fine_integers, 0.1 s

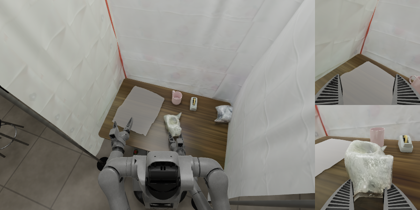R 327 -106 53, 87 9 -48, 7 -100 -6, 70. L 360 263 224, 94 0 -35, 11 -94 31, 119. Camera -136 22 1375, 48 0 -88, 1 -100 0
32699,-10569,5339,-26292,-378,-15553,6975,35990,26311,22376,23959,4109,16646,11883

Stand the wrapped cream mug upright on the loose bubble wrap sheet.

32857,-10358,5685,-26149,-362,-15751,2880,35990,26311,22376,23959,4109,16646,11883
